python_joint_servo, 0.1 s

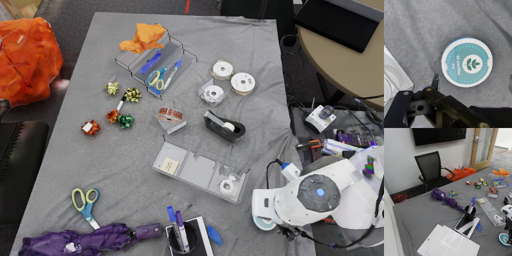R joints 15 9 8 -161 -6 170 -12, 328 153 61, -1 0 -100, -63 78 1, 87. Camera 555 261 852, 3 -45 -89, -100 -6 0
arm.servo_j([0.266, 0.152, 0.133, -2.818, -0.109, 2.966, -0.203])
arm.gripper.move(0.087)

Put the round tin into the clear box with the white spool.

arm.servo_j([0.269, 0.147, 0.115, -2.835, -0.128, 2.988, -0.193])
arm.gripper.move(0.088)
